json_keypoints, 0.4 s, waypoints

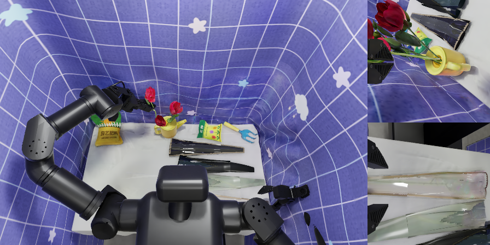R 112 -393 101, 1 48 -88, 100 -2 0, 62. L 523 141 299, 27 -65 -70, 90 42 -4, 3. Camera -101 -5 1235, 50 -1 -87, 0 -100 1
{"right": {"points": [110.8, -449.8, 206.8, 70.9, -391.7, 101.4, 152.7, -393.6, 101.1]}, "left": {"points": [490.6, 219.3, 383.2, 534.0, 145.7, 298.1, 513.0, 135.9, 299.0]}}

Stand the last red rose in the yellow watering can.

{"right": {"points": [111.2, -449.7, 206.7, 70.9, -391.7, 101.4, 153.1, -393.4, 101.0]}, "left": {"points": [493.3, 193.4, 378.5, 530.5, 115.3, 294.7, 511.3, 109.5, 294.0]}}
